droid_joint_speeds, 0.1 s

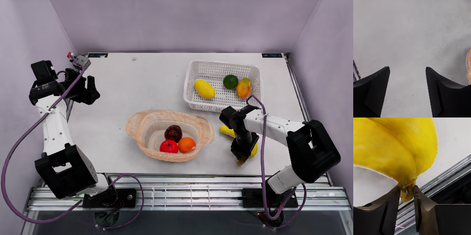R joints 32 86 49 -63 14 68, 154 -219 39, -2 -31 -95, -56 -78 27, 21. L joints 26 77 74 -45 38 35, 340 369 240, 74 -34 -59, -41 -91 0, 59. Camera -204 30 933, 52 2 -85, 0 -100 -2

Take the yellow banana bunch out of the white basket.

[0.00, 0.00, 0.00, 0.00, 0.00, 0.00, 1.00, 0.00, 0.00, 0.00, 0.00, 0.00, 0.00, 0.30]
